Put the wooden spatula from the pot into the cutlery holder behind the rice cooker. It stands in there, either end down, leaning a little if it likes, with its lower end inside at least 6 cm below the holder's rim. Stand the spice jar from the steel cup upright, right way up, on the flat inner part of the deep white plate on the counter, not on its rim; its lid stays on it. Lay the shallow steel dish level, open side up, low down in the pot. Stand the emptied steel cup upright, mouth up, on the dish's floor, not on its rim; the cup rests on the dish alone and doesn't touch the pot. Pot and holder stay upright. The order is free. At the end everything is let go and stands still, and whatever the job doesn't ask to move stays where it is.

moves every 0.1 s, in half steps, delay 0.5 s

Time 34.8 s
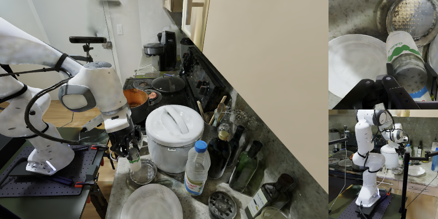C536 R473623340518598489547501588039e353512364

R545530438
R549534439
R553538432502498500490
R546530443
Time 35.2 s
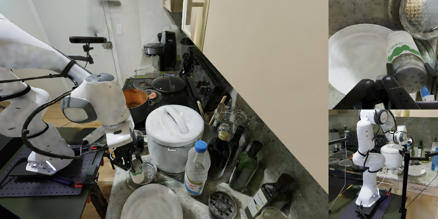C536 R476627331518598489549501587039e362512364

R546536443
R547536447
R545536449502498498490
R542532450
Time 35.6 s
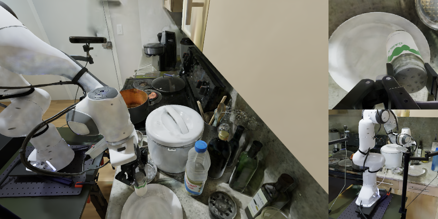C536 R480634320518598490549500587039e374513366

R540524462
R536518476
R534514485
R530512493
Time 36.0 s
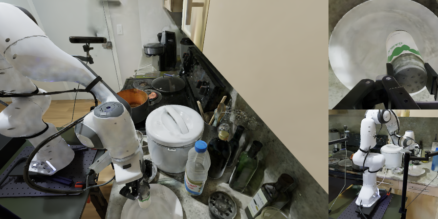C536 R484640314517598490550501586039e384515367

R528508494
R528506494
R528506494
R528506494
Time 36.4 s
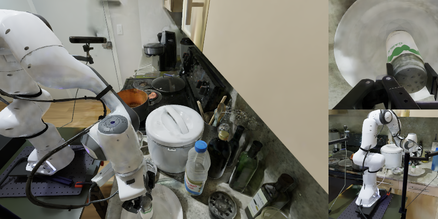C536 R486646307516598489551502586039e393519367

R528504496
R525502500
R520502501
R518502502
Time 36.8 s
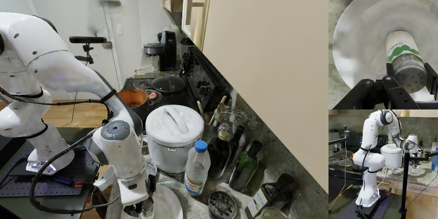C536 R487649306516598489551502586039e396520367

R518502502
R516502504
R512502503
R505502503
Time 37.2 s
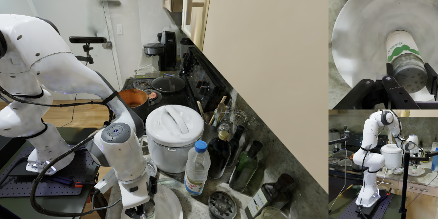C536 R488650305516598489551501586039e398521367

hold
R495502503
R495502505
R495502505
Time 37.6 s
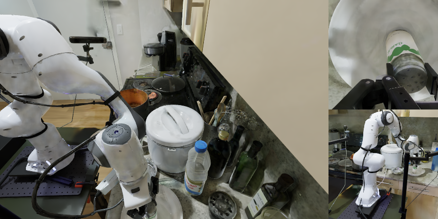C536 R490650305518598490549500587039e399522367

R495502505
R495502505
R495502503
R495500503502500502527
R495498503500500502527
R495498503500500502527
R498496500498500500520
R490464506498500498508
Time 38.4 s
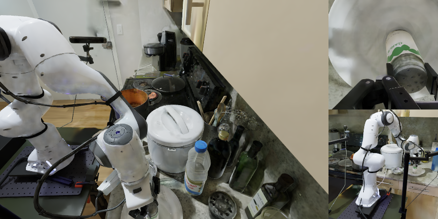C536 R491650305518598490549500587039e400522367

R478434515
R459424536506504501500
R438420556515506507500
R424426571522508511500
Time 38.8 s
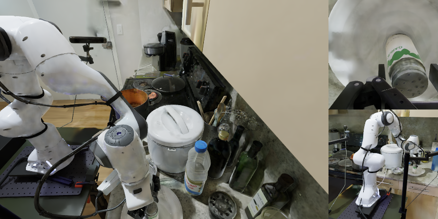C536 R490651306516598491549500587062e400522367

R420448578526510512500
R422470581525510514500
R424488581525510514500
R435510579523512516500
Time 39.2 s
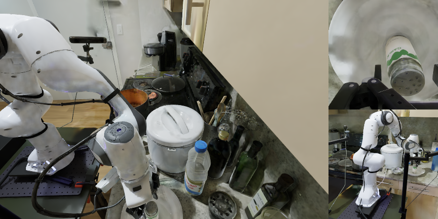C536 R487646308513599494549499587065e395520367

R450520575524512514500
R464524566520512511500
R476522552517510508500
R484518535511508505500
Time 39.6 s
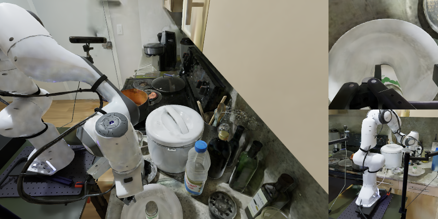C536 R477642320504600509552490585065e387516366

R488518524507506504470
R492518517505504503470
R495518513505502503472
R496516509505502503487
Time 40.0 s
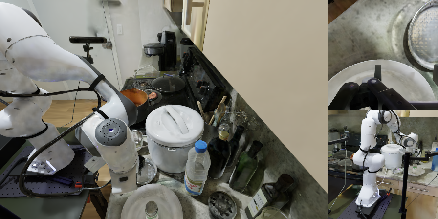C536 R470646330497598522557484581065e386516366

R498514508
R499512504504502501500
R502510502504502501500
R502506500
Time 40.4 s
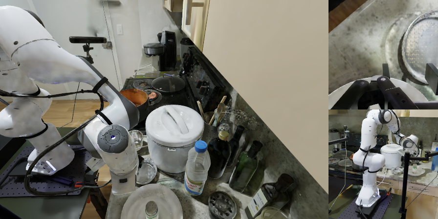C536 R468649333494596526559482579042e388517367

R503500495
R506496491
R507492489
R507492489
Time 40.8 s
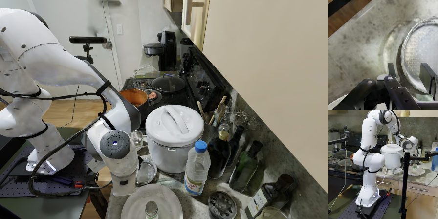C536 R467653336492595530560480577036e391518367

R507492489
R504494491
R504494493
R501496496
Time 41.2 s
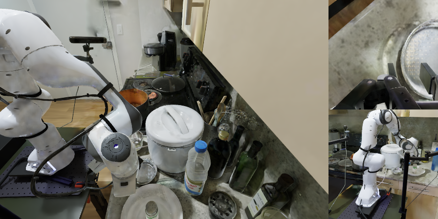C536 R466654337492595531560480577036e392518367

hold
hold
hold
R498518508
R497536512
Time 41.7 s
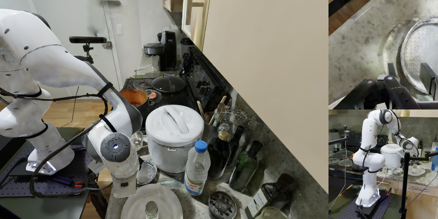C536 R467653336493595531561480577036e392518367

R496552518
R496566519
R494568515
R493564513
R494552509
R495542505
R497528503
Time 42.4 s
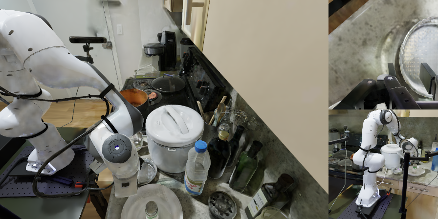C536 R467657338492595532560479577036e394519368

R498520502
R498514500
R498510500
R498510498
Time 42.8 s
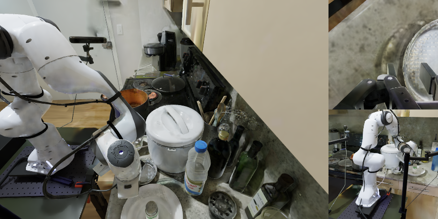C536 R467664340491595531560480577036e399522369

R498510500
R498510500
R496508499
R496506501
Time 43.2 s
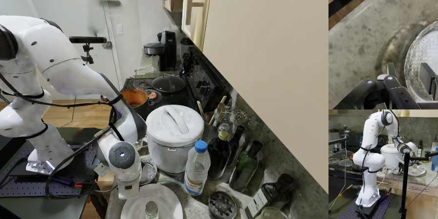C536 R467666340491595531560480577036e400522369

hold
R500500500500500500464
R502500500500500500464
R502500500500500500465
R502500500500500500481
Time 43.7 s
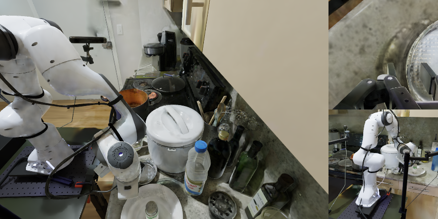C536 R466667340493595530560480577036e400522369

hold
hold
R488470499
R474438498
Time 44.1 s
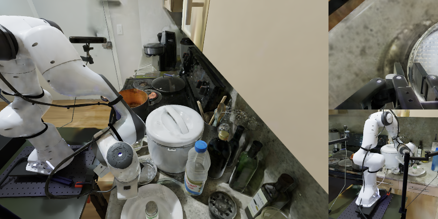C536 R466667340493595530561480577004e400522369

R451400509500500502497
R425366524497500503497
R431382531
R423376556502500502497
R416378573499498504497
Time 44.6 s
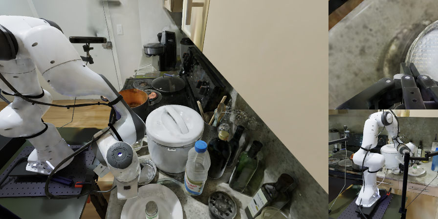C536 R466666340493595530560480577003e397521368

R410378588497496505497
R413374603495496505497
R432406581
R435412586
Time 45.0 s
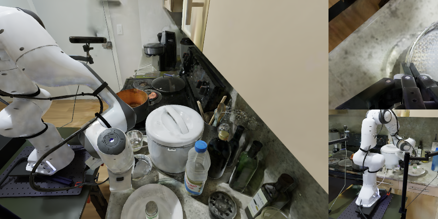C536 R460652341492596528559481578003e382515367

R435416588493498505497
R433414606490498506497
R434410618488496508497
R442422610488498506497
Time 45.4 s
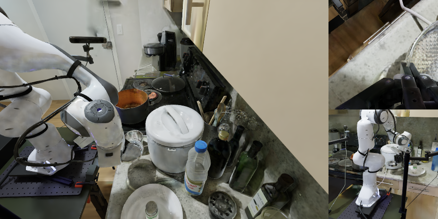C536 R451636353489596527558483580003e360512365

R449434597489498504497
R458446587491500504497
R465462562495500503497
R470468567495502503497
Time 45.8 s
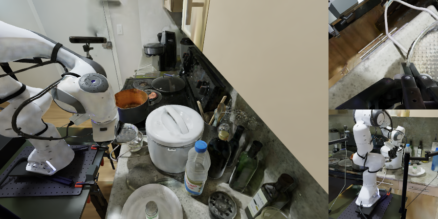C536 R444624369487596527556485581003e344513365

R472468578497502505497
R471466590497502505497
R474468576497502505497
R478468577497502505497
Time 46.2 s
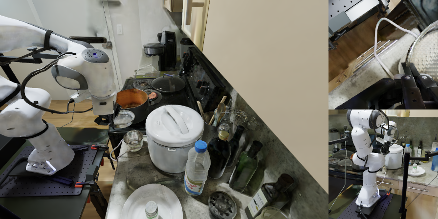C536 R440617381486597522554489583003e335515366

R482468580497502505497
R483468591497502505497
R487470575497502505497
R490478578497502505497
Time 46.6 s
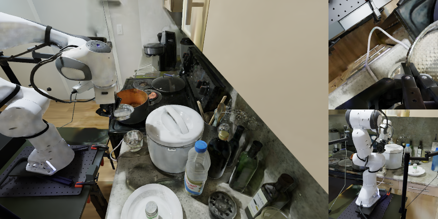C536 R438614392485597520553491584003e333516366

R495486583496502507497
R499494594496502509497
R504496579494502507497
R512510581494502507497
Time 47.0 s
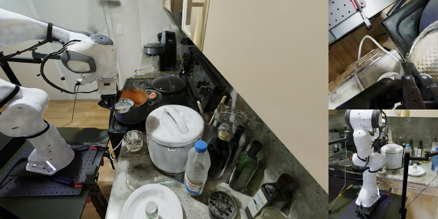C536 R436612405485597519551492585003e333516366

R518518584494502507497
R518526592494502507497
R516522575496504507497
R518532572496504507497
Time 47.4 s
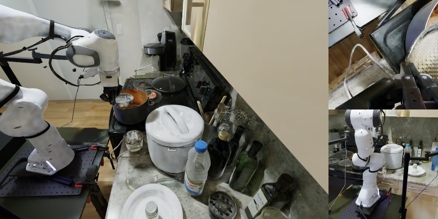C536 R434611415483597518550493586003e335515367

R521542570497504505497
R522554573495502505497
R517544561495502505497
R516554557497502505497
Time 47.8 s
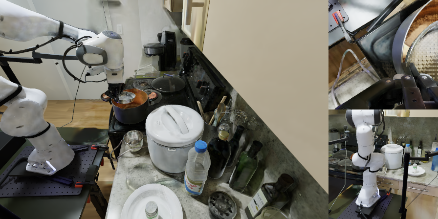C536 R435615427481597515549496587003e343513370

R517562551497504505497
R518574547497504503497
R513560540497506503497
R513566534497506503497
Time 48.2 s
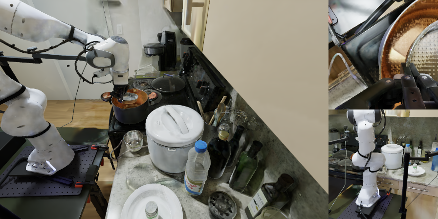C536 R437621435481597514548497588003e351512374

R512564529499506504497
R511564525
R507560522
R504546519
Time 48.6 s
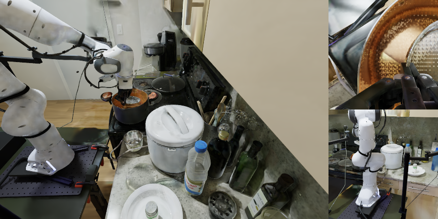C536 R439633441480597513547499588003e362511379

R502536519
R500528516
R500522516
R501520515
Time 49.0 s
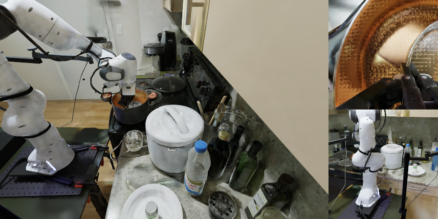C536 R441642443479597513549499587003e369512383

R497524512
R495530511
R496534509
R494536509
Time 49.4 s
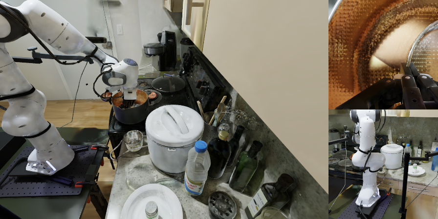C536 R442648443479597513550499587003e374513385

R492532506
R490530506
R490526506497500503514
R490524506
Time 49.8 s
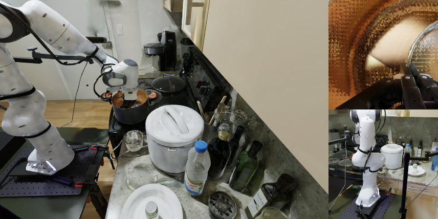C536 R442649444480597514550498587003e375513386

R490524506
R492518506497500503491
R497508505498500502488
R501498504500500500489
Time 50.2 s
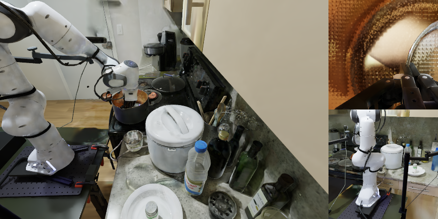C536 R443650444480597514550498587003e376514386

R504486501
R502488500
R502488500
R500488500
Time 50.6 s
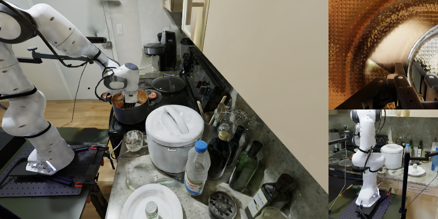C536 R441654445478597513549500587012e378514387

R500488500
R500488500
R500488500
R498490498
